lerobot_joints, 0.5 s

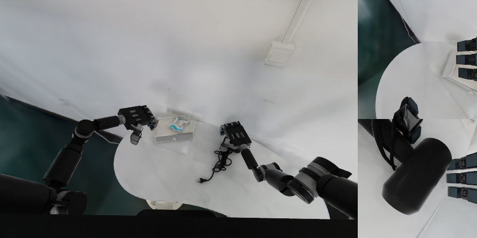R joints 131 -73 -125 12 24 -56 10, 610 -289 41, 0 0 -100, -90 44 0, 89, tips -110 -50 140, -140 -150 139, -117 -173 138, -90 -190 129. L joints -98 -91 75 -81 137 -47 -99, 559 213 185, -16 41 -90, 97 -13 -23, 114, tips -111 42 144, -160 173 125, -135 195 128, -108 214 120. Torso joints 180. Base. Camera 42 0 946, 64 0 -77, 1 -100 2
{"right_j1.pos": 130.9, "right_j2.pos": -73.0, "right_j3.pos": -125.1, "right_j4.pos": 11.8, "right_j5.pos": 24.1, "right_j6.pos": -56.1, "right_j7.pos": 9.7, "right_grip.pos": 78, "right_thumb_x.pos": -109.9, "right_thumb_y.pos": -50.1, "right_thumb_z.pos": 140.3, "right_index_x.pos": -140.1, "right_index_y.pos": -149.8, "right_index_z.pos": 138.8, "right_middle_x.pos": -117.2, "right_middle_y.pos": -172.9, "right_middle_z.pos": 138.5, "right_ring_x.pos": -90.5, "right_ring_y.pos": -189.7, "right_ring_z.pos": 128.8, "left_j1.pos": -98.2, "left_j2.pos": -91.2, "left_j3.pos": 74.9, "left_j4.pos": -80.8, "left_j5.pos": 137.2, "left_j6.pos": -46.8, "left_j7.pos": -98.9, "left_grip.pos": 100, "left_thumb_x.pos": -111.3, "left_thumb_y.pos": 41.5, "left_thumb_z.pos": 144.1, "left_index_x.pos": -160.4, "left_index_y.pos": 173.0, "left_index_z.pos": 125.3, "left_middle_x.pos": -134.9, "left_middle_y.pos": 195.1, "left_middle_z.pos": 128.1, "left_ring_x.pos": -108.3, "left_ring_y.pos": 214.0, "left_ring_z.pos": 120.4, "t1.pos": 180.1, "forward.pos": 0.0, "left.pos": 0.0, "turn_left.pos": 0.0}

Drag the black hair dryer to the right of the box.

{"right_j1.pos": 130.8, "right_j2.pos": -73.1, "right_j3.pos": -125.2, "right_j4.pos": 11.9, "right_j5.pos": 24.3, "right_j6.pos": -56.0, "right_j7.pos": 9.8, "right_grip.pos": 77, "right_thumb_x.pos": -109.9, "right_thumb_y.pos": -50.2, "right_thumb_z.pos": 140.3, "right_index_x.pos": -140.1, "right_index_y.pos": -149.8, "right_index_z.pos": 138.8, "right_middle_x.pos": -117.0, "right_middle_y.pos": -172.6, "right_middle_z.pos": 138.4, "right_ring_x.pos": -91.0, "right_ring_y.pos": -190.4, "right_ring_z.pos": 128.6, "left_j1.pos": -98.2, "left_j2.pos": -91.2, "left_j3.pos": 74.9, "left_j4.pos": -78.7, "left_j5.pos": 135.3, "left_j6.pos": -45.4, "left_j7.pos": -96.8, "left_grip.pos": 100, "left_thumb_x.pos": -110.8, "left_thumb_y.pos": 42.2, "left_thumb_z.pos": 143.9, "left_index_x.pos": -160.4, "left_index_y.pos": 172.9, "left_index_z.pos": 125.0, "left_middle_x.pos": -134.9, "left_middle_y.pos": 195.0, "left_middle_z.pos": 128.1, "left_ring_x.pos": -108.2, "left_ring_y.pos": 213.9, "left_ring_z.pos": 120.4, "t1.pos": 191.7, "forward.pos": 0.0, "left.pos": 0.0, "turn_left.pos": 0.0}
